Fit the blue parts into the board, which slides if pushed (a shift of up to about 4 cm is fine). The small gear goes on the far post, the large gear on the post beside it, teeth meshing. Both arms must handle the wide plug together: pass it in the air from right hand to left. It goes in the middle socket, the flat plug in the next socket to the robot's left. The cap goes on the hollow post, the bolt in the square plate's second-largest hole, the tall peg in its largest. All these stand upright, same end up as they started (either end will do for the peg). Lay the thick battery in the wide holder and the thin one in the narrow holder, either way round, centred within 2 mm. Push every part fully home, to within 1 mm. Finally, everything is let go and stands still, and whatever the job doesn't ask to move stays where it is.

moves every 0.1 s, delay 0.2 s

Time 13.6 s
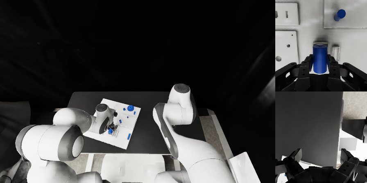C552 R544705350500600501498501400085e544623231 L439769368500600500595500468030e420620294

L500505501
L500504501
L500504501
L500505501
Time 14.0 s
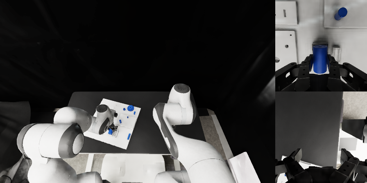C552 R544705350500600501498501400085e544623231 L439771368500600500595500468030e420621296

L500505501
L500505501
L500504501
L501504501
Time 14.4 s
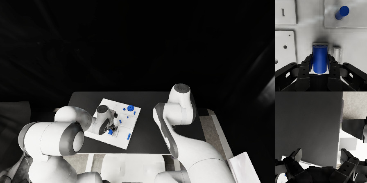C552 R544705350500600501498501400085e544623231 L438773368500600500595500468030e419622298

L500503501
L500503501
L500500500
hold
